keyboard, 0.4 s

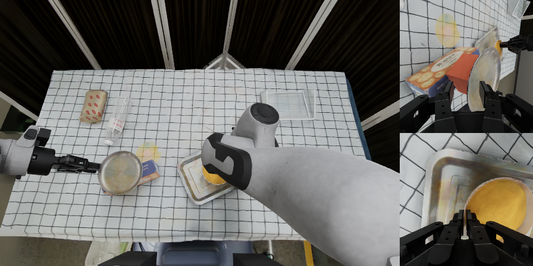R 114 771 201, -12 99 -9, -81 -15 -57, 4. L -326 659 146, 77 64 0, 64 -77 2, 38. Camera 833, 1 93 37, 100 -1 0

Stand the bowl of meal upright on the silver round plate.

R> r7 x4 L> a41 r29 z40
